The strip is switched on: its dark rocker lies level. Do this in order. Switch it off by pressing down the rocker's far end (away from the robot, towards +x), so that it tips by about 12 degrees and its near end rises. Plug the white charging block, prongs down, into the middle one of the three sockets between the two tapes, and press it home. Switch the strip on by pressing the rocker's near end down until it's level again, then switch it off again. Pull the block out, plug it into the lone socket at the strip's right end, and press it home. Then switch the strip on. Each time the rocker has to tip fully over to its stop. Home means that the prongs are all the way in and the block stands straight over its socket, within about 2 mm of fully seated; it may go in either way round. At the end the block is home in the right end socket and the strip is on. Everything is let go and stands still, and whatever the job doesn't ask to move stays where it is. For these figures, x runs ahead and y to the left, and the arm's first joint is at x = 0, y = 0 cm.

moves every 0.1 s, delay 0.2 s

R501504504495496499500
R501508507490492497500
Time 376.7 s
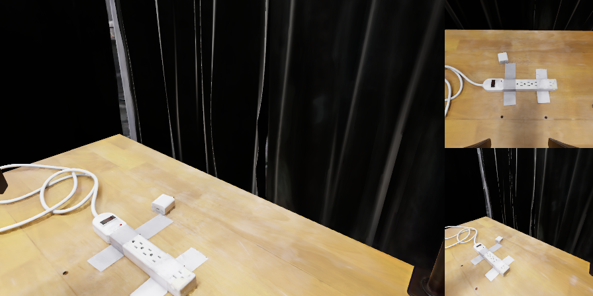C526 R430545326547568556578498437074

R504520517476482494500
R504538524463474492500
R505556530452466490500
R504565527447461489500
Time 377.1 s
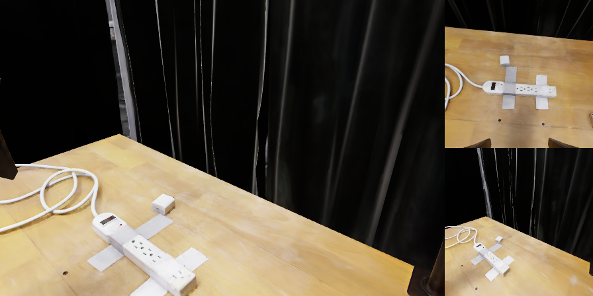C526 R432544331546569556583489446074

R506564525446457488500
R508560524447455488500
R509556524448452490500
R509555523447450491500
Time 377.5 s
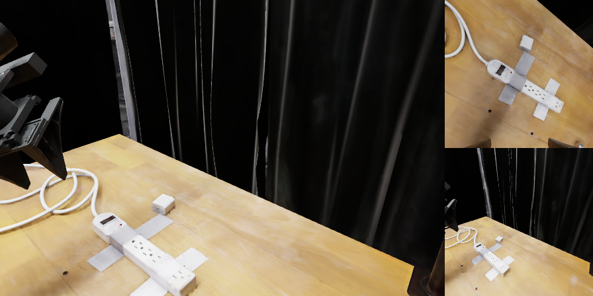C526 R433561347536585538593465492074

R508555522447449493500
R506555520447448495500
R504553513452454497500
R503550506457459499500
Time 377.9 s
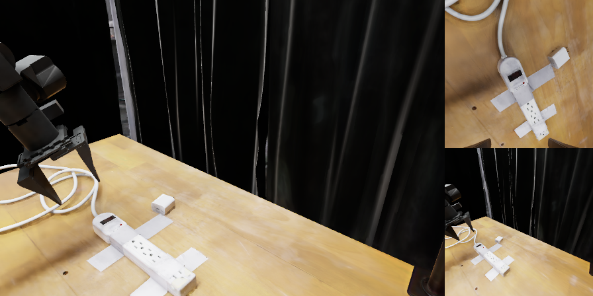C526 R436576362532593516578464551074

R501544495466472500500
R501539491475482501500
R500533488482490501500
R499529489487494501500
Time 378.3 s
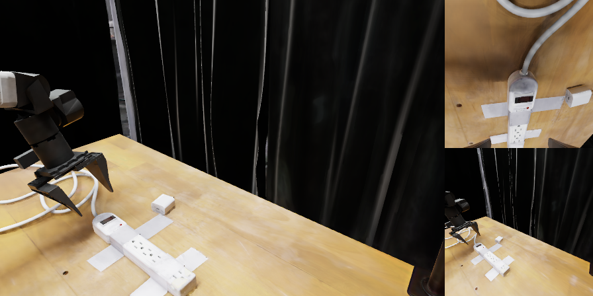C526 R437589369533595498553483583074

R499525491489496501500
R498524491490497501500
R498525492491498501500
R498524492491498501500
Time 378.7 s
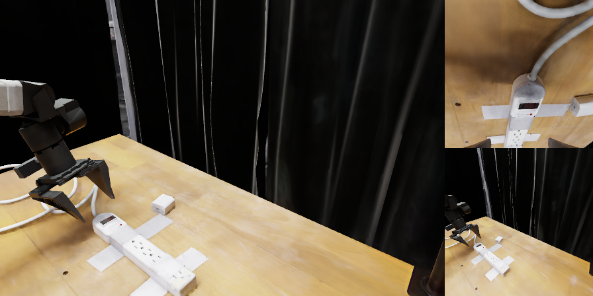C526 R438592369533594495548488587074

R498523493492499501500
R498523493492499501500
R498523494492499501500
R498523494493499500500
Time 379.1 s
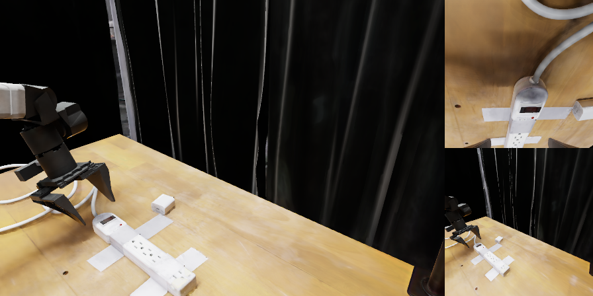C526 R438594369532594494548489587074

R498522493493499500500
R498521493493499500500
R497521493493499501500
R497521492493499501500
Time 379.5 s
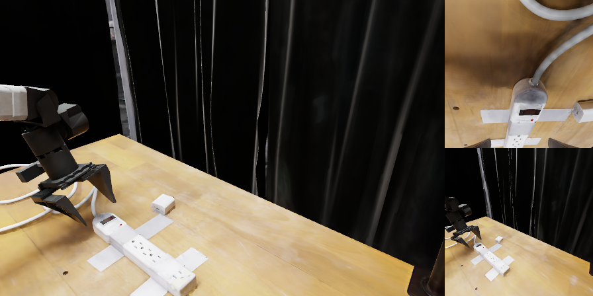C526 R438594369533594494548489587074

R497521492493499501500
R497521492493499501500
R497520493493499501500
R497515494494499501500
R498508495496499500500
R499500496
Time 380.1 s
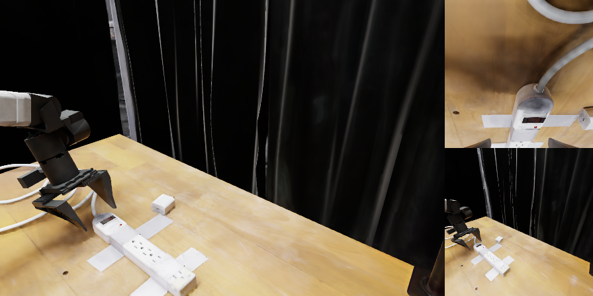C526 R438599368532594490548493588074

R500497497
R500496498
R500495499
R500496499
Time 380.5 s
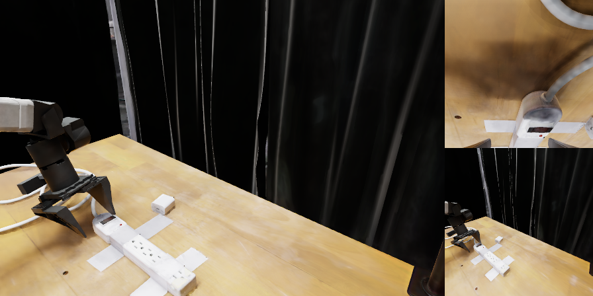C526 R437601367532594488547495588074

R500495500
R500495500
R500495500
R500495500
R500495500
R500496500
R500496500
R500496500
R500496500
R500496500
R500496501
R500496501
R500498501
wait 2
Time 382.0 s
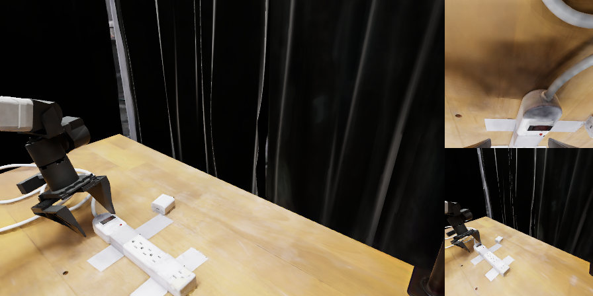C526 R437600367532594488547495588074

hold
R499504500499500501500
R497509499498499501500
R496516498497499502500
R496523497495499502500
R494531492493499504500
R491538489491500505500
R492538489491500505500
R492537489492500505500
R493535491492500505500
R493533492493500505500
R494531493494500504500
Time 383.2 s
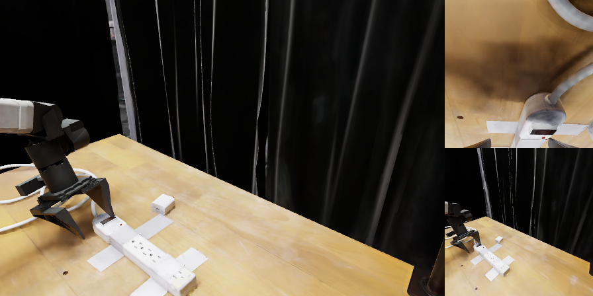C526 R437601366532594486547497588074

R494530494495500504500
R494528495495500504500
R495527494495500504500
R495526494495500505500
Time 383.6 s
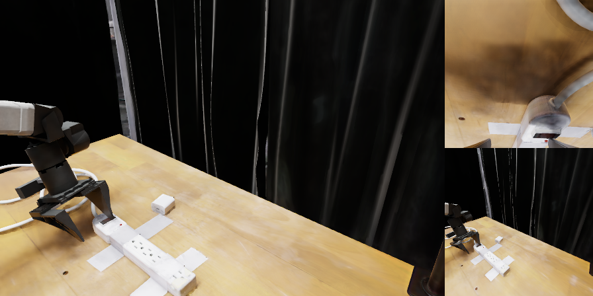C526 R436602366532593485546499589074

R494526494496501506500
R494526494496501506500
R495518496497501505500
R495510497498501505500
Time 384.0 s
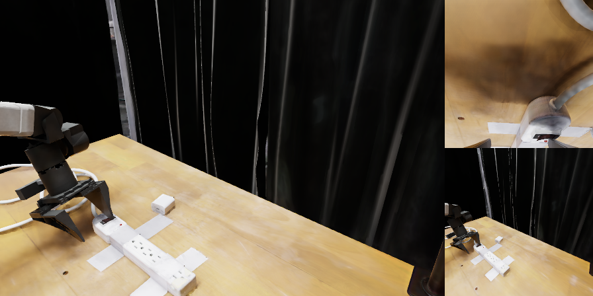C526 R437603366534593484546499589074

R497491501501501504500
R499471504504501502500
R504459510513508501500
R511449515522515499500
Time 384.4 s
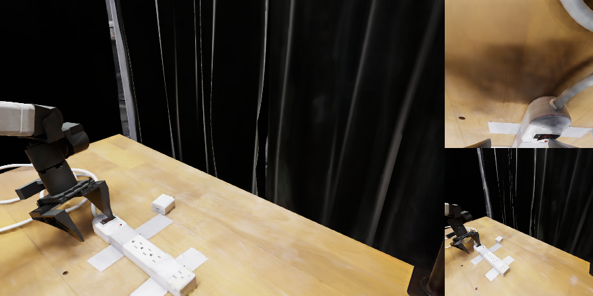C526 R436602366532593483546500589074

R519450522535527499500
R526450526546537500500
R535453532556544502500
R539457538562547503500
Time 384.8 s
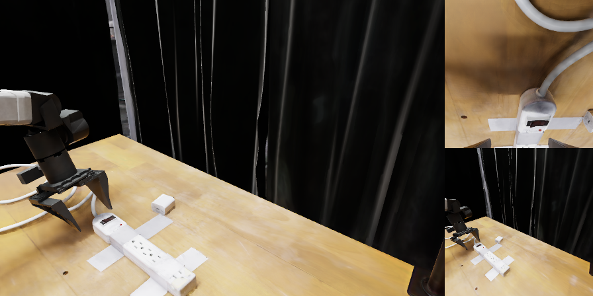C526 R436597369528596492557490582074

R539465543565547506500
R537471550567545508500
R538476554569541511500
R540475557572539512500
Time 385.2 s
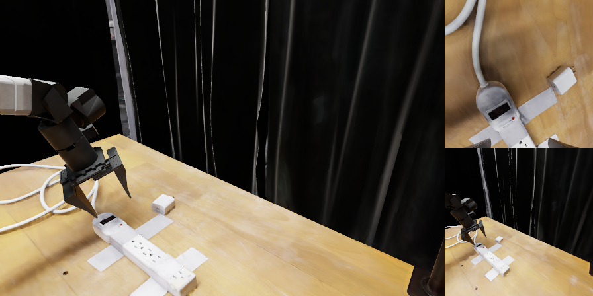C526 R446592373529593524586464537074

R543473558573534513500
R545470559574531513500
R541471556566523509500
R533480546556516508500
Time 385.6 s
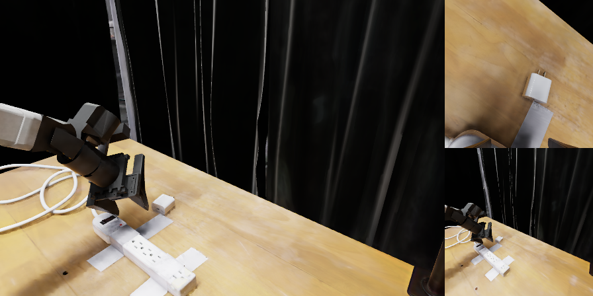C526 R454600381533575557594472482073

R521488533539509504500
R513496521525505502500
R509492512515503501500
R509486508511502499500
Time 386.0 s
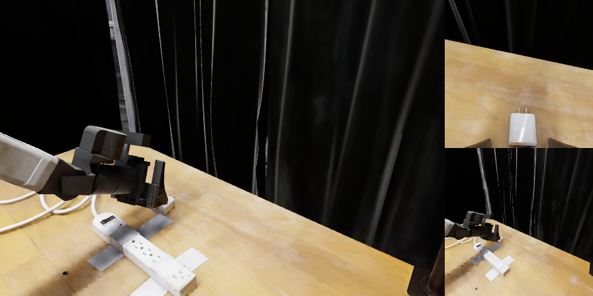C526 R461600392540548578590494457073

R509484505509502499500
R508487503507502499500
R508490501506502499500
R508491501505502499500
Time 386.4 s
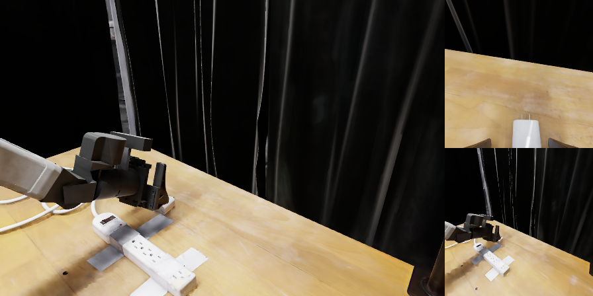C526 R462600394540542581590497456073

R507493500504501499500
R506496498
R504498498
hold
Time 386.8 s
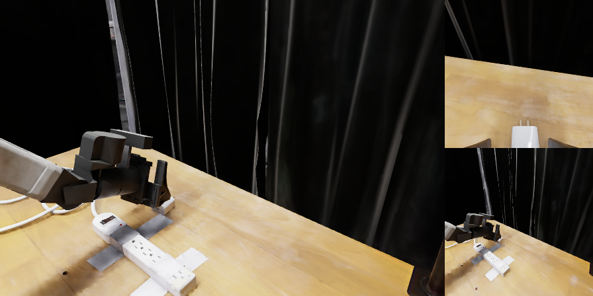C526 R463597395542539582590498456073

hold
R498500501
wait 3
R499502501
R500504502
R501509504
R503514505
R503519506
R504518507
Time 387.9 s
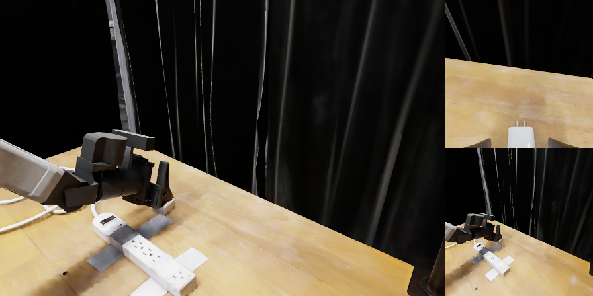C526 R464598394542538582589499455073

R506509508
R507500510503500498500
R508492512504500497500
R508489512504500497500
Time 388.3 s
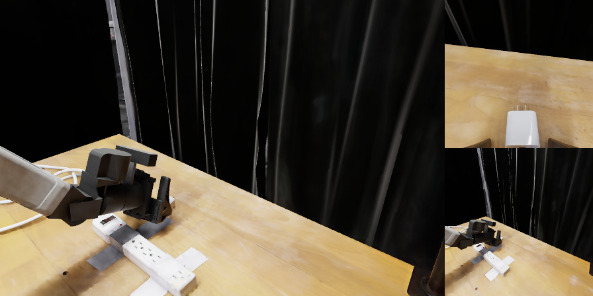C526 R463608393541543581589500455073

R507491511504500497500
R506493510503500497500
R506496509503500498500
R506498509502500498500
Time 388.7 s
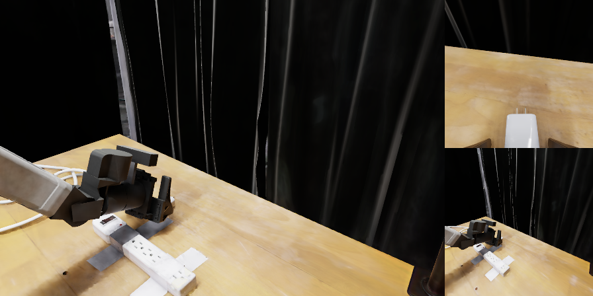C526 R464607394541541581589499455073

R506496509503500498500
R506494509503500498500
R506492508503500498500
R506492508502500498500
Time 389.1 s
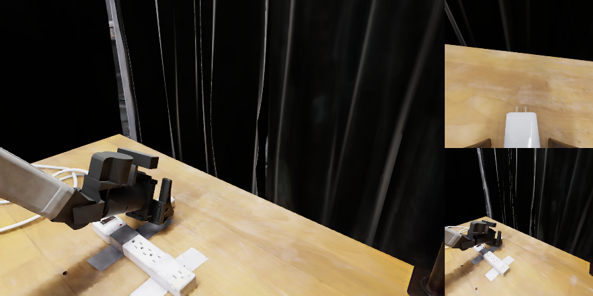C526 R464609394541541581589499455073

R505493508502500498500
R505493508502500498500
R504494506
R502497503
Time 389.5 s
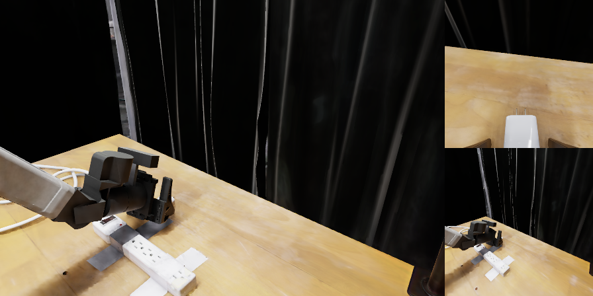C526 R465608395541540582589499455073

hold
hold
hold
hold
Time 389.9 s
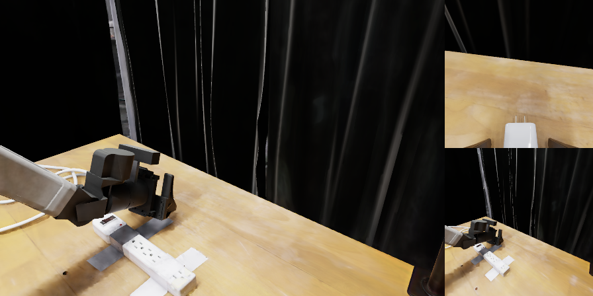C526 R465607396542538582589499455073

hold
hold
R500499500500500500460
R500499501500500500460
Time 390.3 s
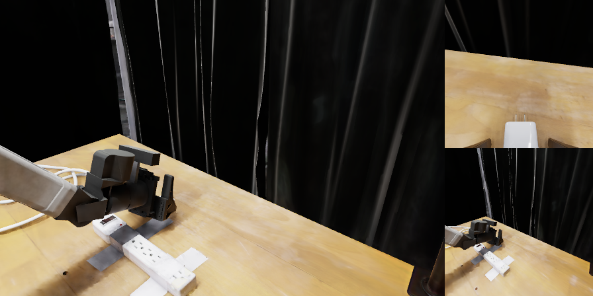C526 R465607396542539582589499455073

R500499501500500500460
R500499500500500500461
R500500500500500500463
R500500500500500500463
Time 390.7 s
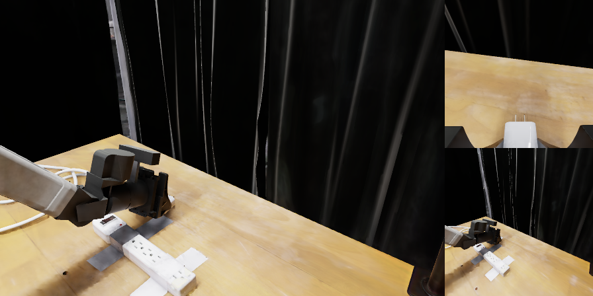C526 R465607396542538582589499455038

R500500500500500500463
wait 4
R500498500499500499490
R500495500497500499490
R501485499491500496490
R502475498485499494490
R502463489473497490490
R499451482464495486490
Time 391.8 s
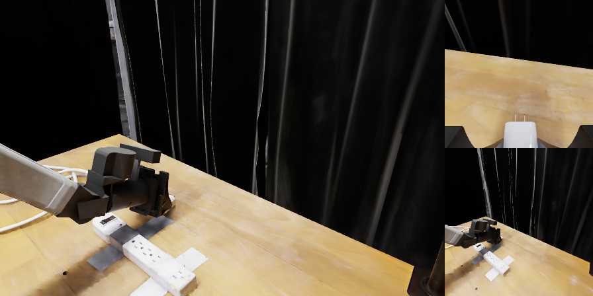C526 R466606397542541581590497456038

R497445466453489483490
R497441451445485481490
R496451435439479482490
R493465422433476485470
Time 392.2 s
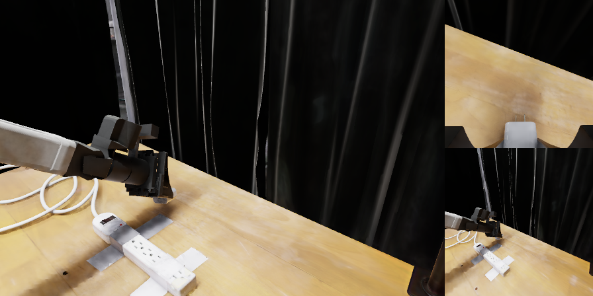C526 R467598396542559568591473467034

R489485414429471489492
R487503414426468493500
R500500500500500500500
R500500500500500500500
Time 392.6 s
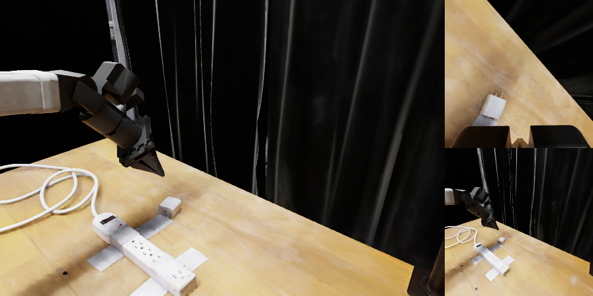C526 R470578384546577544585447506000

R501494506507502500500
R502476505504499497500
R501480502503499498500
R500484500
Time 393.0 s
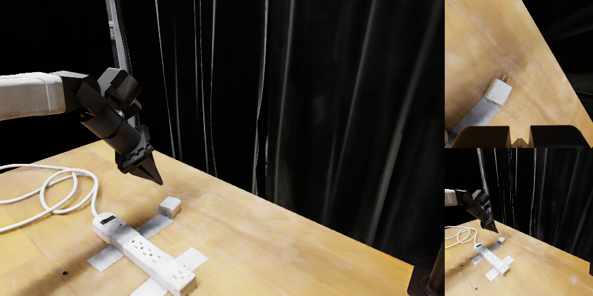C526 R469582382544581538584448513000

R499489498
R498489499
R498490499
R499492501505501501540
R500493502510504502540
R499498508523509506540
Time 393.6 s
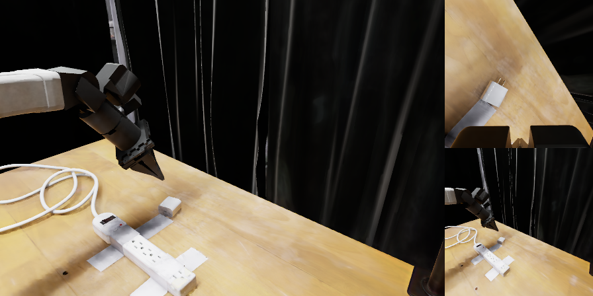C526 R470580382545580539584446512004

R500501515536514509540
R504502523549517514527
R510498530559519516516
R512495534563517518500
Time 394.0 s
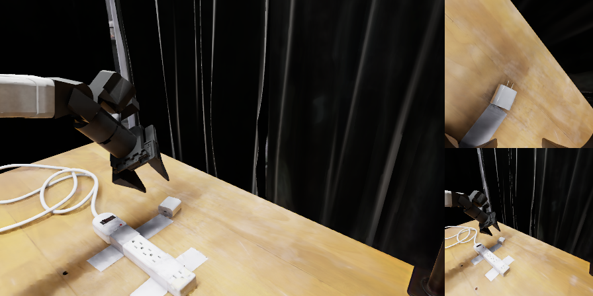C526 R466585382542578547588453500066

R511490536563514518500
R507488534554508514500
R504488530545504510500
R502491523532501506500
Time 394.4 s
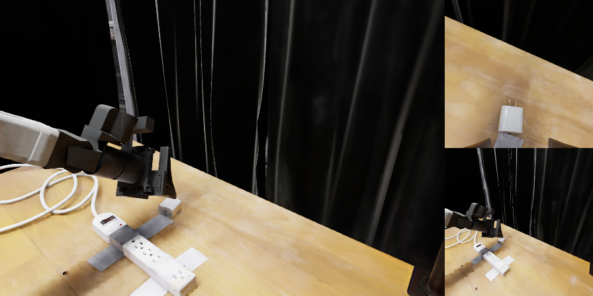C526 R468593386541557572591479465074

R501504514520500504500
R500515505510500504500
R499525498503501505500
R499530494500501505500
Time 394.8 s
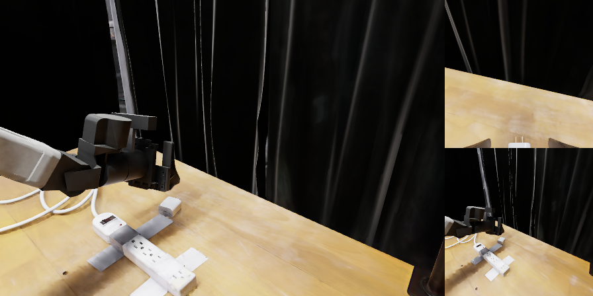C526 R469585394541532585591494459074

R499530492499501505500
R499531492498501505500
R498532491498501506500
R499529492497501505500
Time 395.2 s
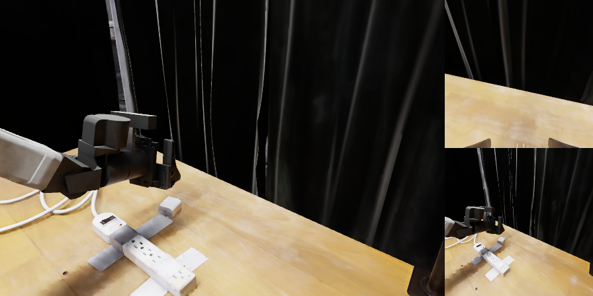C526 R469584395541529587591495459074

R499519494498501503500
R501504498
R501494502
R501492503
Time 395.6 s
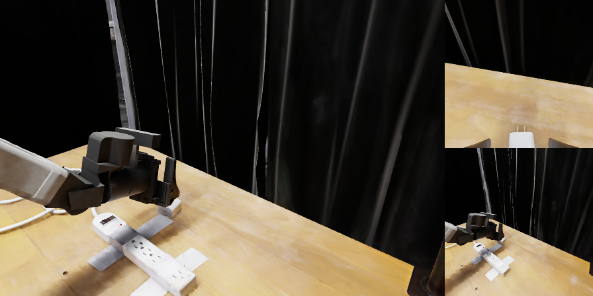C526 R468594392540534585591498458074

R501493502
R501494502
R501495501
R500495501
